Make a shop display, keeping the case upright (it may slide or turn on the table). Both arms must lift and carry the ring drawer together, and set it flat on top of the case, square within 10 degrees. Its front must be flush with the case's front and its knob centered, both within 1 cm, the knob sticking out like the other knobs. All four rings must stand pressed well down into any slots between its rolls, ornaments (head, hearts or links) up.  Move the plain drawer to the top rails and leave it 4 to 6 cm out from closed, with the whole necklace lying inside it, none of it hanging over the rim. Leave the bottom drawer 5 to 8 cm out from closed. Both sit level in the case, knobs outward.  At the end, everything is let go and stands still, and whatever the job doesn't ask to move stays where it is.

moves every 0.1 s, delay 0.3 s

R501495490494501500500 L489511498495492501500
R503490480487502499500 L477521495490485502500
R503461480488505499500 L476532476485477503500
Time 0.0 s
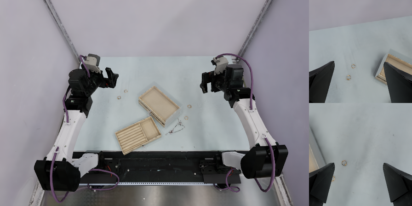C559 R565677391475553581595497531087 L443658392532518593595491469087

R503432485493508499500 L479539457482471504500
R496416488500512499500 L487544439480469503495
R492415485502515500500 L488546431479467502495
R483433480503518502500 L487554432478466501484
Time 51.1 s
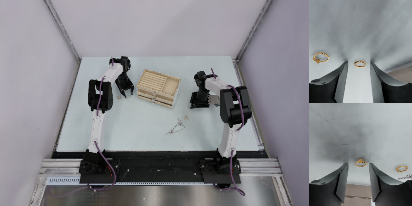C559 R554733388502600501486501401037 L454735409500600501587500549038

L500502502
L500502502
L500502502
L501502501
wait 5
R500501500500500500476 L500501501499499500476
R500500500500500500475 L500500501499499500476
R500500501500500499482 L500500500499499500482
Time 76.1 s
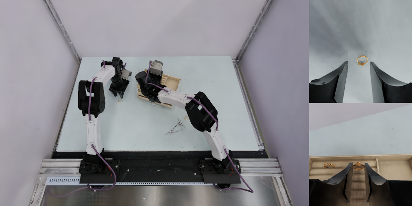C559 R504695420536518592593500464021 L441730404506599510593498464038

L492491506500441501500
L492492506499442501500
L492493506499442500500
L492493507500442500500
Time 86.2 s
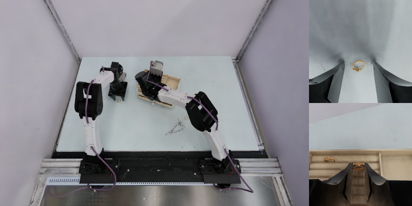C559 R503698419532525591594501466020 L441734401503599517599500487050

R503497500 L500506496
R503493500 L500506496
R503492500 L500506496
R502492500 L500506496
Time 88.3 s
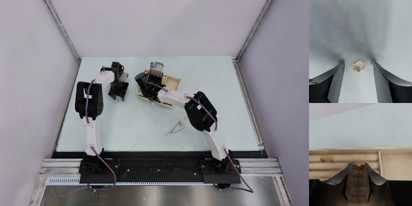C559 R504701418535526590593501464020 L441734401503599517597501476050

R496507500496497502490 L498505493497503501500
R496507500496497502490 L498505493497502501500
R496507500496497502490 L498505493497502501500
R496507500496497502490 L498505493497502501500
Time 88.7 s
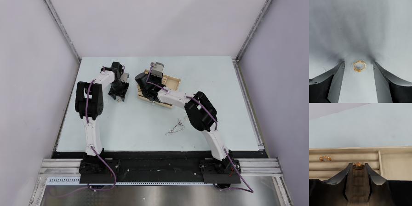C559 R504701418535526590593501464020 L441734402504598517596501473050

R496507500497497501490 L498505493497502501500
R497506500498498501490 L498505493497502501500
R497506499 L498504493497501500500
R498506499 L498505492497501500500
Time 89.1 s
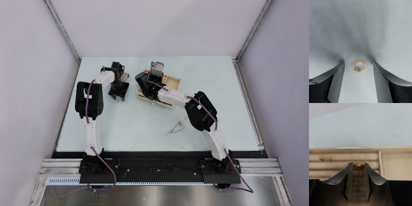C559 R504701418534528590593501465020 L441734402504598517596501472050

R498505499 L499504493
R498505499 L498504493
R498505499 L498504493
R498505499 L498504493
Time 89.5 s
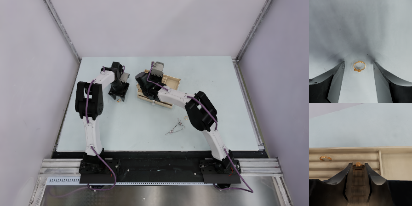C559 R504701419533529590594502465020 L441734402505598517596501471050

R498505499 L498504493
R499505499 L498504493
R499505499 L498504493
R499505499 L498504492
R499505499 L498504492497500501500
R499504499 L498504493
R499504499 L498504493
R499504499 L498504492
R499504499 L498504492
R499504499 L498504492497500500500
R499504499 L498504492
R499503499499500499514 L498504492497500500463
R500501500500500499512 L498503492497499501463
R500499500501501498510 L497503493497499501473
R506497500502503495500 L497500495498499501493
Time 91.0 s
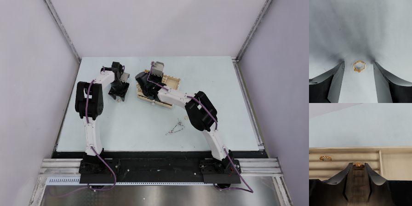C559 R503701419533529590594502465021 L441734402505598517595500470045

R506492500504504494500 L497500495498499501493
R507487500506505493500 L497500495498499501493
R508480501508506493500 L497500490496499502490
R509473503510507492500 L496500484493499502490
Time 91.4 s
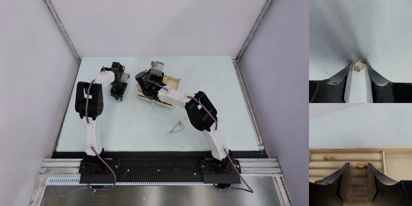C559 R502701419531530590594504467032 L441734401506599516595500470021

R510470504511508493500 L497490491496504502490
R511466505513510493500 L497480499499508501490
R512467504512510495500 L493478497500517501490
R513470503511511496500 L490476502503524501490
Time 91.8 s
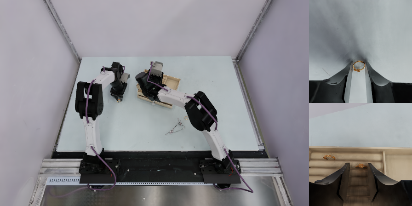C559 R502701419530528591595501469032 L441734401506599516595500470021

R514474501510512496500 L488477505506530500490
R515476500509512496500 L486479506508533499490
R515475500509512496500 L486481504509530497490
R515476500509512497500 L484484503509527497490
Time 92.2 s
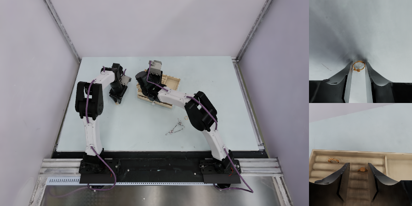C559 R501699421528525593596501471032 L439734396504600508589499455021

R514478499509511497500 L487488506508519497490
R513480499508510498500 L490492508508512497490
R512484499506509498500 L493494509507506497490
R511488498504508498500 L493496509506502498490
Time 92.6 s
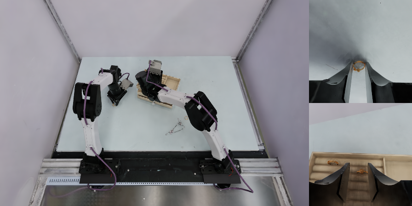C559 R502698421530522593595500469032 L436734393507600505572498431021

R509492498502506499500 L493496510506500498490
R506493499502504500500 L493496510505498498490
R503495500 L493496510505498498518
R501496500 L493495510505497498518
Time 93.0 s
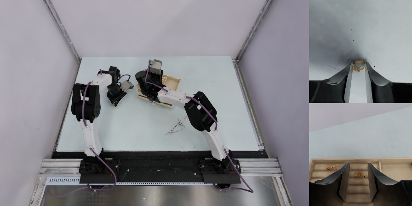C559 R503695421536517592593500464032 L435734392509599506565499424021

R500497500 L493496505503497498516
R499498500 L491496502501497500500
L491486507503493500500
L491476513505488500500
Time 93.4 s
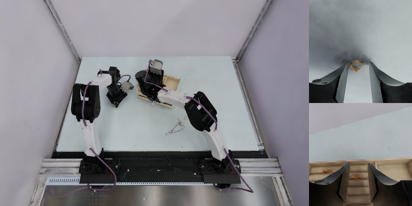C559 R505694421539516591592500461032 L436734391510599504565497424036

L491473513505477500500
L491469514506466501500
L494469517507455501500
L495470518507448502500
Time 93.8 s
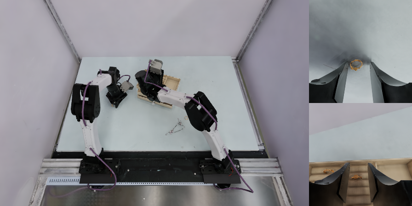C559 R505693421539516591592500461032 L435734390510599503567495426038

L495472518507443501500
L494474518507440502500
L494477517507439501500
L494478518507438502500
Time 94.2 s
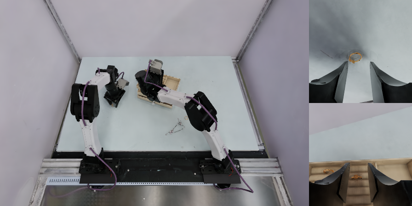C559 R505694421539516591592500461032 L434732389506600503588496453038

L494478519508438501500
L494478520508438501500
L494478521508438501500
L493479521508437501500
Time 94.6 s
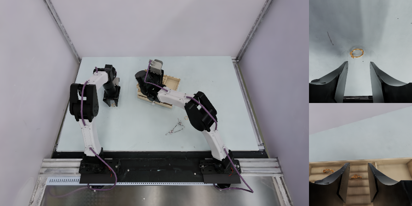C559 R505694421539516591592500461032 L433731389501600502600499503038

L493479522508437501500
L492480522508437501500
L491481521508437501500
L490482519507438501500
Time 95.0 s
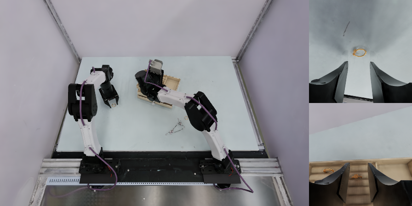C559 R505694421538516591592500461032 L433731389498600499585502553038

R500498500 L489483517507438501500
R501498500 L488483515507439501500
L488482514508442501500
L487479515510446501500
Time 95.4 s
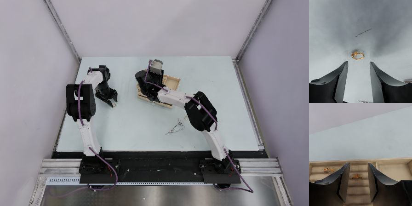C559 R505694421538516591592500461032 L432732390497600497545504589038

L488478517512456501500
L487480518512465502500
L488485517511476502500
L488489516509484502500
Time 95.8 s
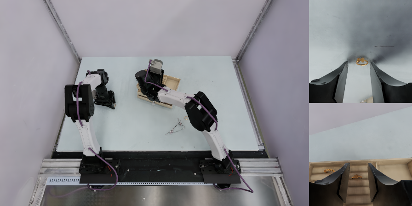C559 R505693421538516591592500461032 L431734388498600492498508600038

L488488516509489502500
L487488516509491503500
L487488516509492504500
L487488516509493504500
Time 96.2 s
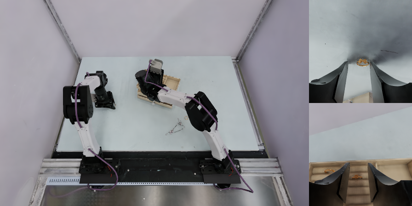C559 R505693421538516591592501461032 L431734387500600492480508598038

L487488516508493504500
L487488516508493504500
L488488516508494504500
L490488513507496503500
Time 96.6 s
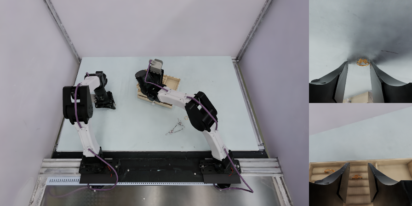C559 R505693421538516591592501461032 L431734388501600493478507597038

L496488509505499502500
L501489505504501500500
L504491503
L504494501
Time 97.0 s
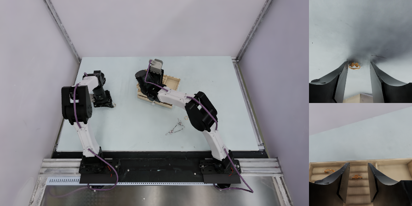C559 R505693421538516591592501461032 L427734390497600497472502596038

L504498500
L504500500
L503500499
L503500500
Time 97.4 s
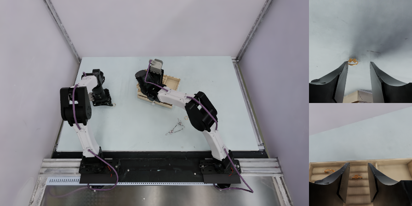C559 R505693421538516591592501461032 L426732392496600500471499596038

L503500500
L503500500
L502500500
hold
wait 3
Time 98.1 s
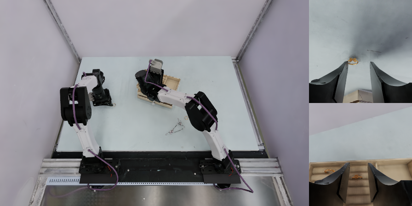C559 R505693421538516591592501461032 L427732392497600500472499596038

hold
hold
hold
hold
